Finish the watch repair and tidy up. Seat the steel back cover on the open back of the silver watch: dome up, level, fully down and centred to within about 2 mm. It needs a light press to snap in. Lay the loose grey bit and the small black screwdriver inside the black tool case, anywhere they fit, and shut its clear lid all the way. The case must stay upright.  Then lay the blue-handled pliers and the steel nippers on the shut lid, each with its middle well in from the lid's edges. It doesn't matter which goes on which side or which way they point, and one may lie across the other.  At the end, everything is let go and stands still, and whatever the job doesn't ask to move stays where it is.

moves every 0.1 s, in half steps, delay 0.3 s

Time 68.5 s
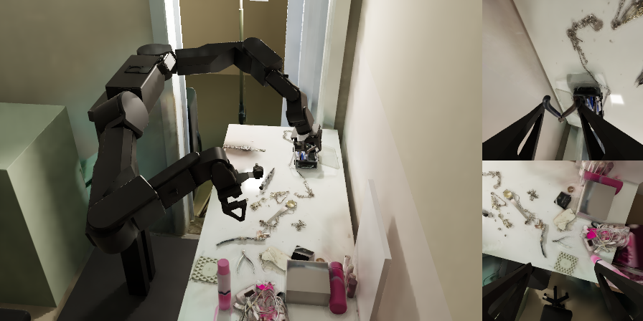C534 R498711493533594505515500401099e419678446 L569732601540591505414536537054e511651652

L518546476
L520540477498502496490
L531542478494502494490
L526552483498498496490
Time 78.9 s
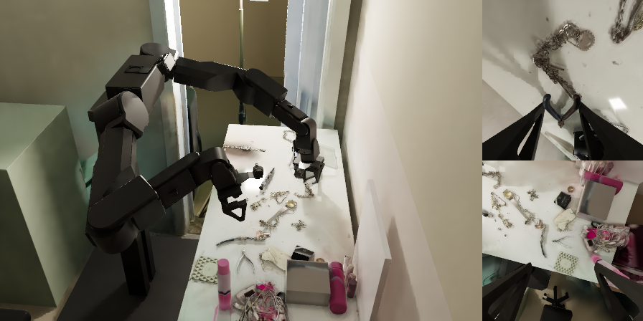C534 R498711493533594505515500401099e419678446 L569764596519598501416516551054e512673631

L526488531501496494490
L526484524500494488490
L526478515499486478490
L524472507495480472490
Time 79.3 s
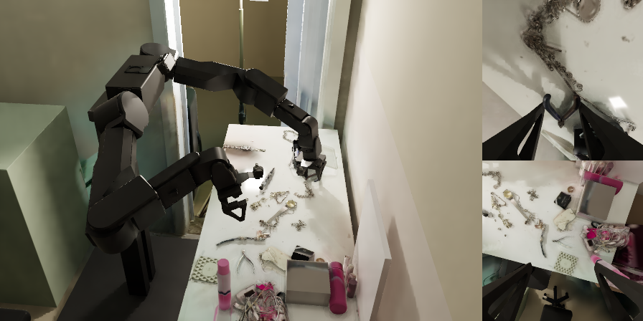C534 R498711493533594505515500401099e419678446 L572765601519598501415516551054e512673631

L515478502494484471490
L503490495494486474490
L495498493496486475490
L497496494498486471490
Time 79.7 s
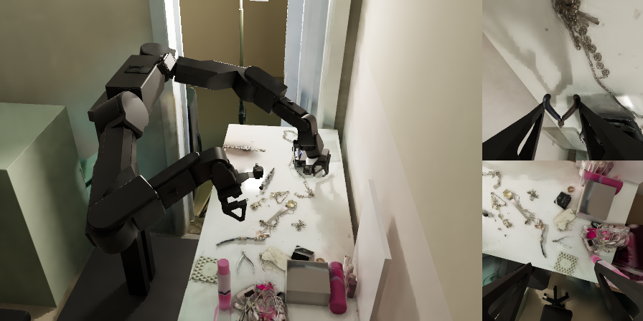C534 R498711493533594505515500401099e419678446 L580760603538592507415532542054e512673637

L497490498499488474490
L496488500500492477490
L488476505498496487490
L478468506e494500547
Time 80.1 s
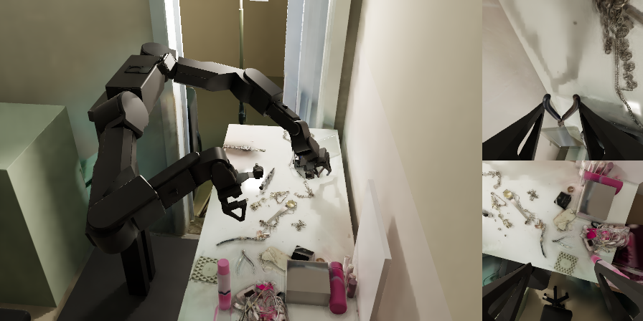C534 R498711493533594505515500401099e419678446 L582759602557581513420551532054e511678644

L473462510e493496553
L471466511
L470480508
L476486505
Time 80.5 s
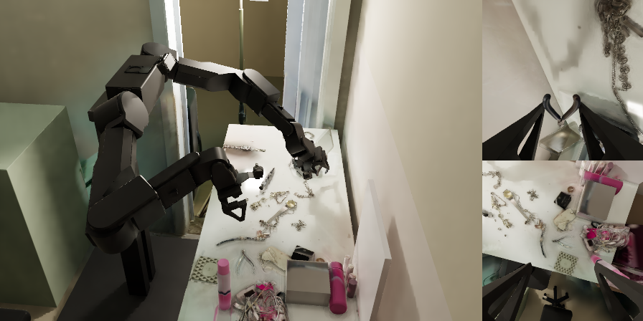C534 R498711493533594505515500401099e419678446 L580756601563576516423557530054e510680648

L481490505
L482494508
L481494512
L484496512
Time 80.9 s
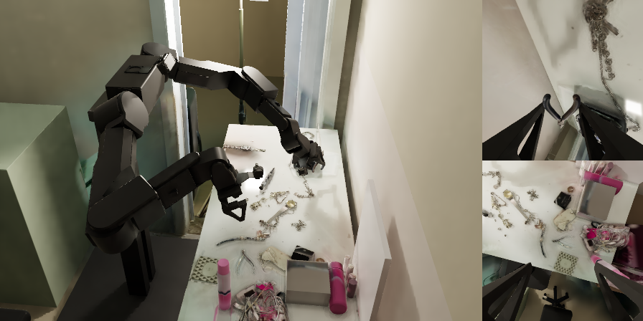C534 R498711493533594505515500401099e419678446 L575751601563576515424557530054e509679654

L491496511
L495496509
L498496512
L496496511
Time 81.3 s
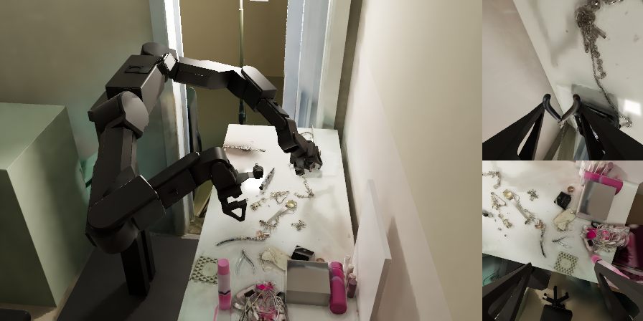C534 R498711493533594505515500401099e419678446 L573751601563576515424557531054e508680655

L496496511
L499496511
L500498504
hold
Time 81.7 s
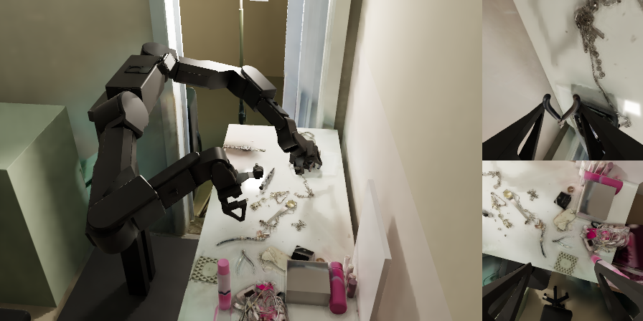C534 R498711493533594505515500401099e419678446 L572751602563576514424557530054e508680656

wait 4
L478492522500496507490
L457486542500490516490
L455478555497490517490
L456482553498490515490
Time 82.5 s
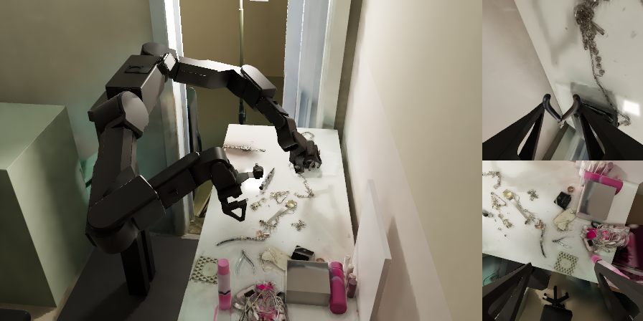C534 R498711493533594505515500401099e419678446 L572750603563576514424557530054e508680657

L453486547498492515490
L455490539498494515490
L455500543501492514490
L452510548500490516490
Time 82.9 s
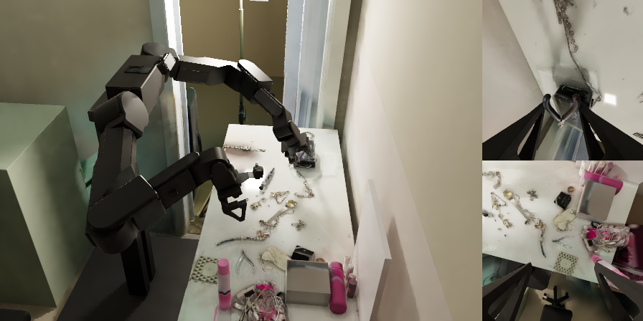C534 R498711493533594505515500401099e419678446 L563748613551584519414547521054e505678668

L458514541501494514490
L459516543501492514490
L455516543502490517490
L461516540502492513490e489486524
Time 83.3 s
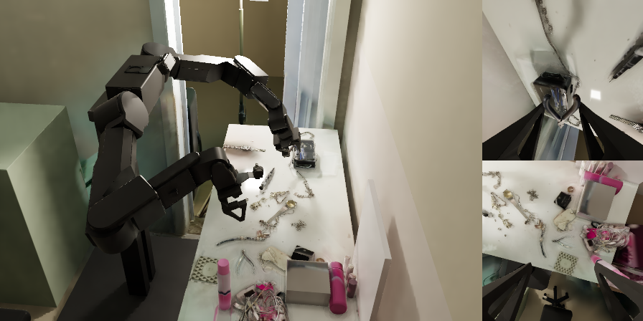C534 R498711493533594505515500401099e419678446 L552749623537590522407535514054e500677677

L477526528502494508490e497488510
L486530520504500505490
L503528506
L509534508
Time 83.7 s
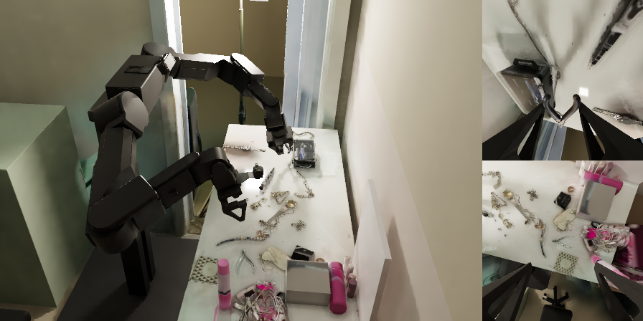C534 R498711493533594505515500401099e419678446 L544752631526594523404525508054e497677683

L510536506
L517536507
L523520500e518496473
L524512491e521492468
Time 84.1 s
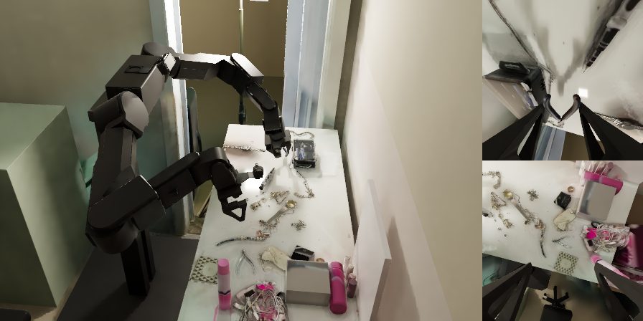C534 R498711493533594505515500401099e419678446 L542756632525594522403524509054e497677683

L529502489
L541490489502496497490
L541488489503494495490
L537490487502492497490
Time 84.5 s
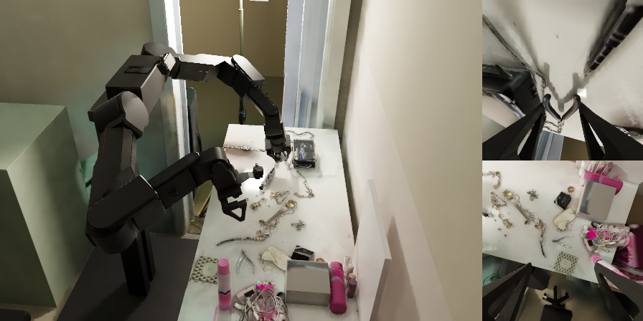C534 R498711493533594505515500401099e419678446 L542763634522594524403521508054e498679681

L537490487502492497490
L542488487500492496490
L539486488500492496490
L538484490500492496490
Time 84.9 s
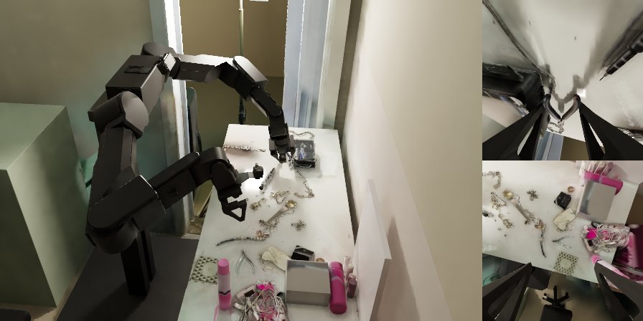C534 R498711493533594505515500401099e419678446 L546764634521594525402521504054e500679678

L534486489500492496490
L535486488501492494490
L536486486501492494490
L533486487500494496490
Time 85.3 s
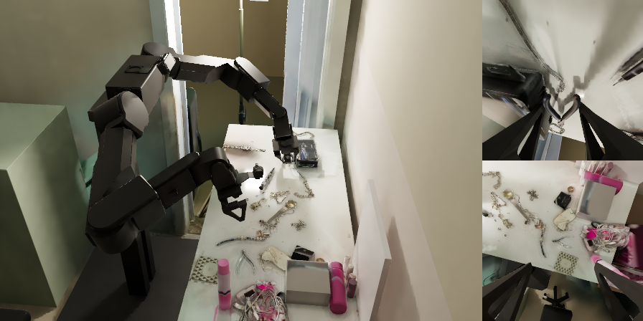C534 R498711493533594505515500401099e419678446 L549764633520595526402520499054e501679675

L528486488e515484478
L522484490e513482482
L521484491
L518488489
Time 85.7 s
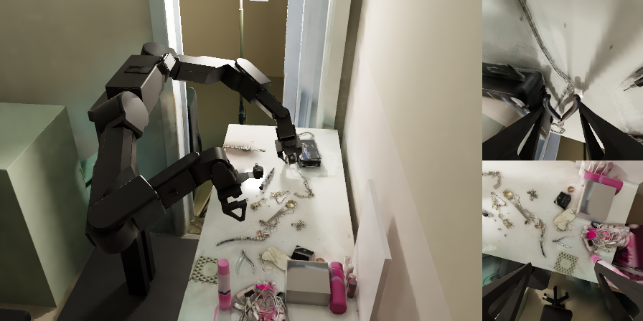C534 R498711493533594505515500401099e419678446 L552764633519594527402521495054e502679673

L518490489
L515490490
L509492496
L503498502
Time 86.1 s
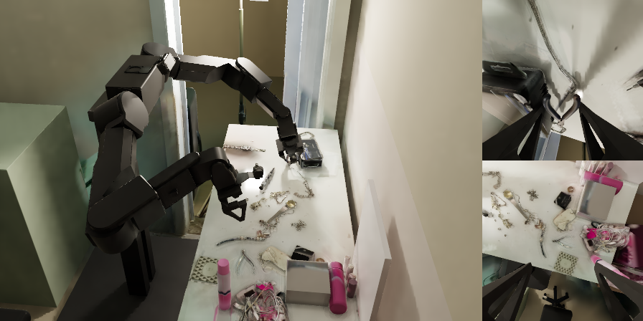C534 R498711493533594505515500401099e419678446 L553763632520594527403522494054e503678673

hold
hold
hold
hold
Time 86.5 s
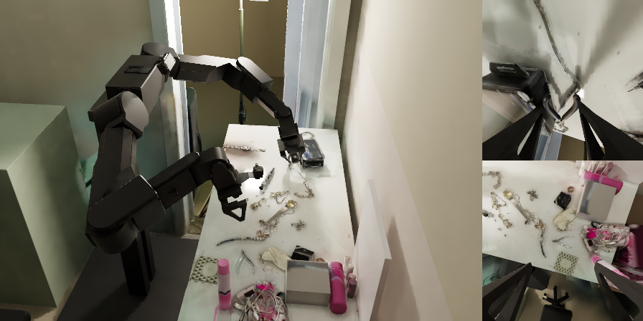C534 R498711493533594505515500401099e419678446 L555762632521594527403523495054e503677671

hold
L494490499
L488482498
L486462497
L485450494
L493440505497504501490
L499438513497504501490
L504458516500518504490e499454513
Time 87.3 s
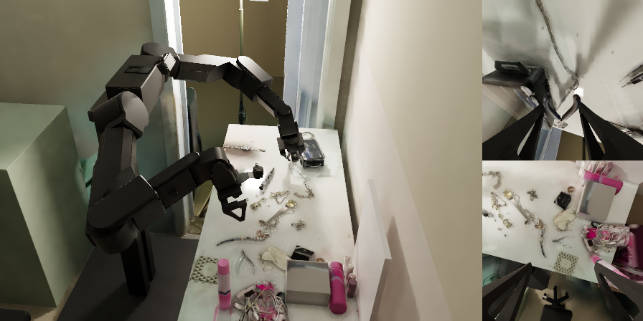C534 R498711493533594505515500401099e419678446 L554759631520594529403523494054e504676671

L505480519500532509490e502458504
L508494530505532512490
L514504536506528510490
L519502536504528509490
